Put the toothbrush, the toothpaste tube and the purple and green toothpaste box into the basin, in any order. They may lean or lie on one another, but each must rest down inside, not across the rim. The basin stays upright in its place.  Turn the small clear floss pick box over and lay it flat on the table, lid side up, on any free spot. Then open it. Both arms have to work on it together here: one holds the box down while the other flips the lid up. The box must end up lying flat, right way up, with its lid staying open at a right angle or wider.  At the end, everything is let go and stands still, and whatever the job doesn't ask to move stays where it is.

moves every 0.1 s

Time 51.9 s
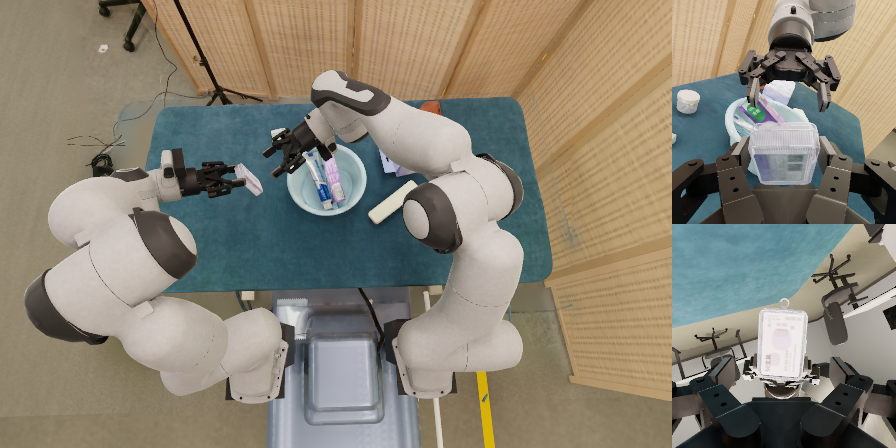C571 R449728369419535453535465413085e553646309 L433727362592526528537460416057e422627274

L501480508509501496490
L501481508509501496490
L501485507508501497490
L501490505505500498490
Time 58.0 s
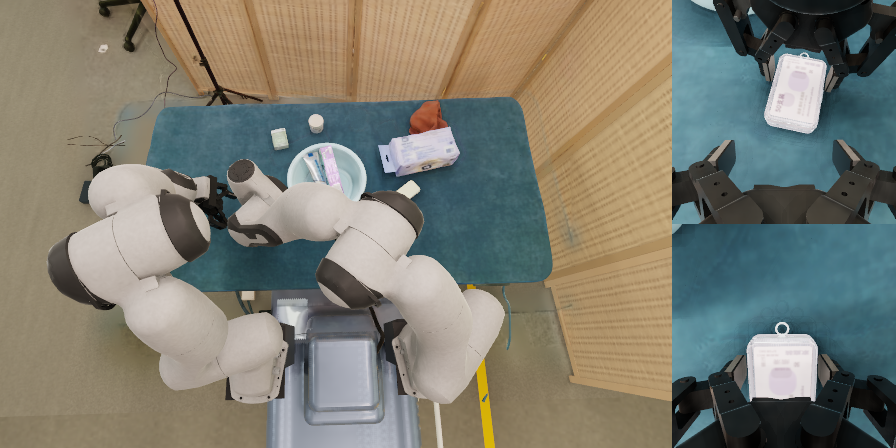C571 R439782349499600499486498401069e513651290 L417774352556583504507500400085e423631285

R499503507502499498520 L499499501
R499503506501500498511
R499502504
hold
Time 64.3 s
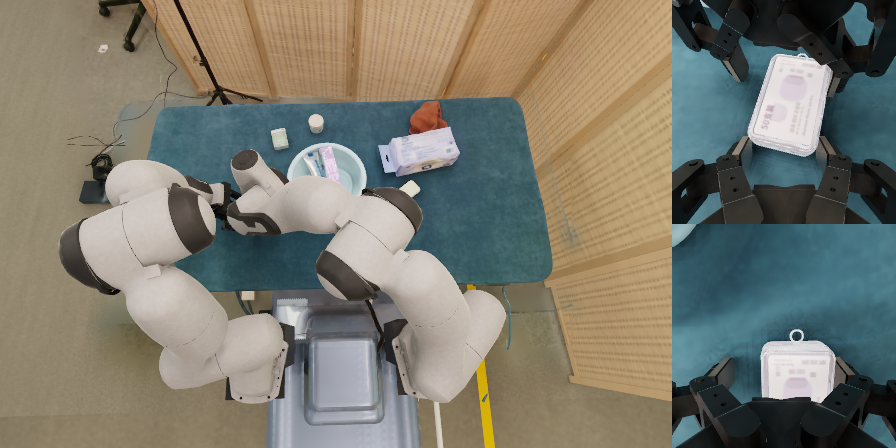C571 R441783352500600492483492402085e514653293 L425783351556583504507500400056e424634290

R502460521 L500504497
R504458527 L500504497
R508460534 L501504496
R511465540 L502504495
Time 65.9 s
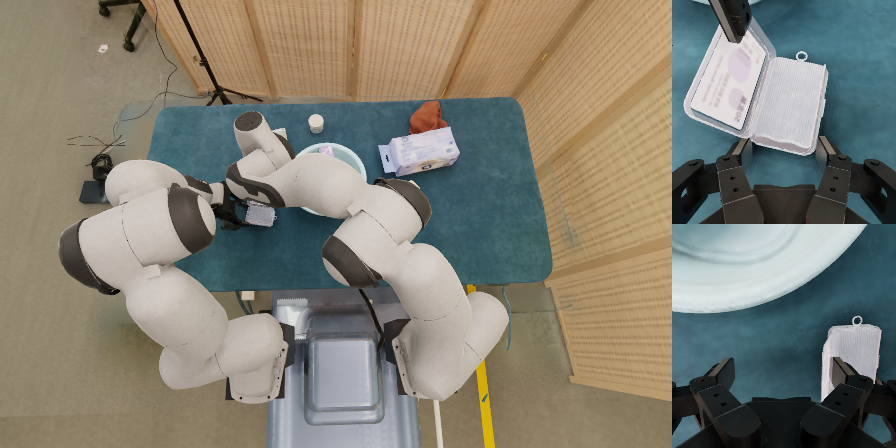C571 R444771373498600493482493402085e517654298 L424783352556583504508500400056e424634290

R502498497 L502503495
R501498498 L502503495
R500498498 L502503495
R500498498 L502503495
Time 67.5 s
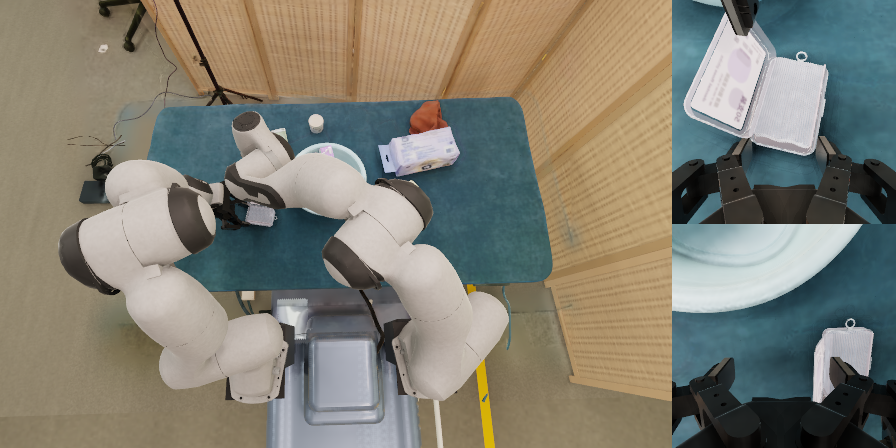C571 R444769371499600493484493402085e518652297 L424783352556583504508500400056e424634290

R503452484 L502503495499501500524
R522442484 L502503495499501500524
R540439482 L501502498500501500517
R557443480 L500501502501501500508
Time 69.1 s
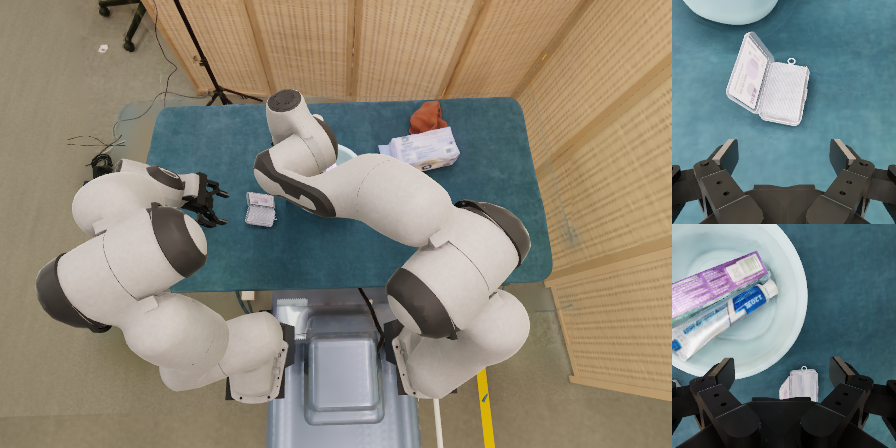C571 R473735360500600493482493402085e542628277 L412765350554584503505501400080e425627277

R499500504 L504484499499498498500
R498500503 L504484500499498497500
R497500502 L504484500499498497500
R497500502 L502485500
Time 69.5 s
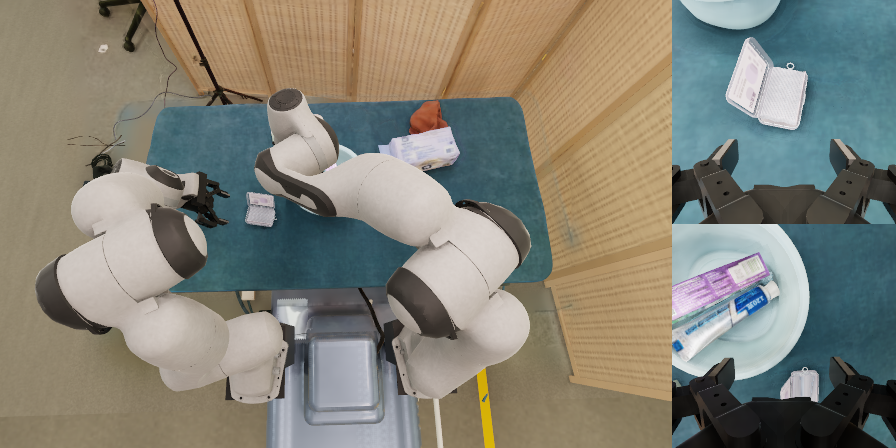C571 R473735360500600493483493402085e542628277 L413763349556583503505500400080e425627276

R497500502 L500488501
R497500502 L500493501
R497500501 L500498501
R498500501
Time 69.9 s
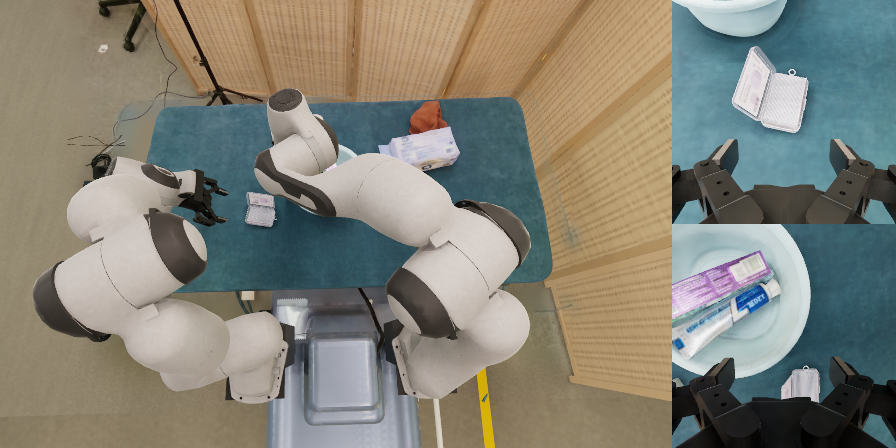C571 R473735360499600493483493402085e542628277 L413760350556583504507500400080e425626274

L501503500
L500503500
L500503500
L500503500
L500503500
L500503500
L500503500
L500502500
hold
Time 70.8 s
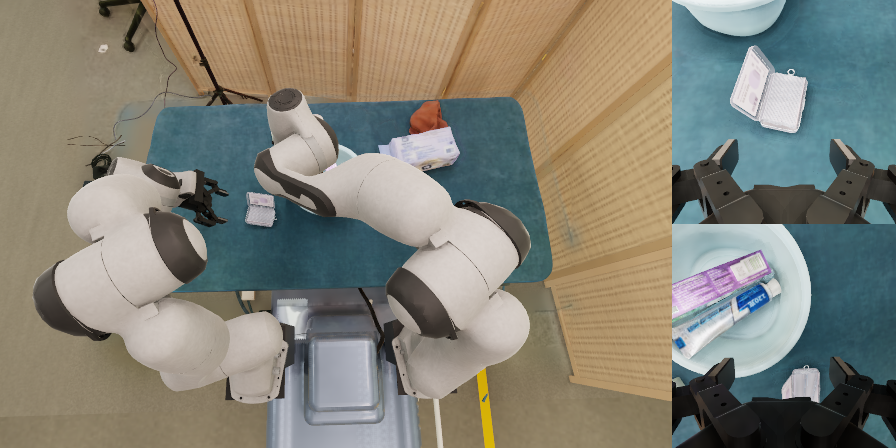C571 R473735361499600493483493402085e542628277 L413760349556582503506499400080e425626275

hold
hold
hold
hold
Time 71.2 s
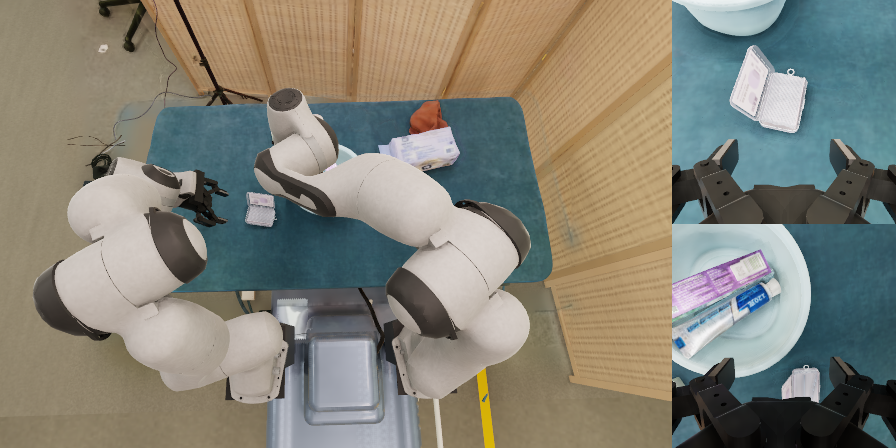C571 R473735361499600493483493402085e542628277 L413761349557582503506499400080e425626275

hold
hold
hold
hold
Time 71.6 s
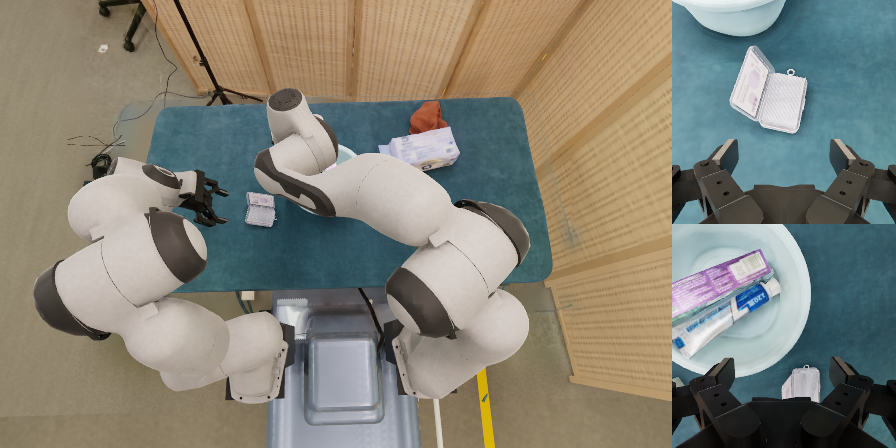C571 R472735361499600493483493402085e542628277 L414761349557582503506499400080e425626275

hold
hold
hold
hold
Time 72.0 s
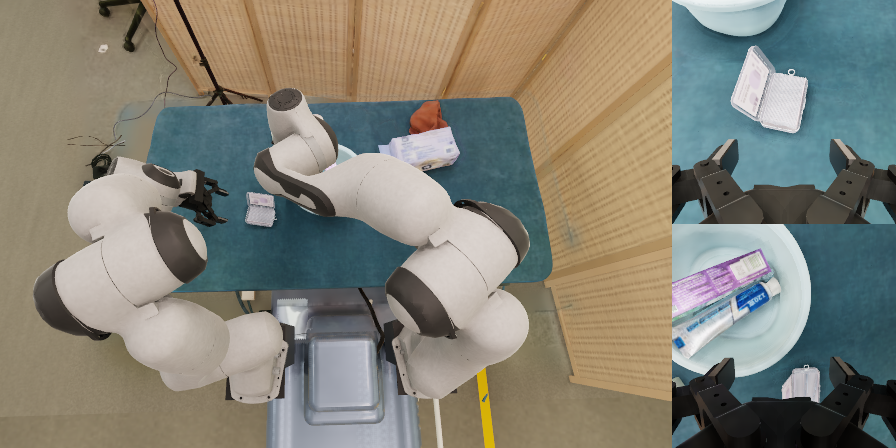C571 R472735361499600493483493402085e542628277 L413760350556582503506500400080e425626275

done
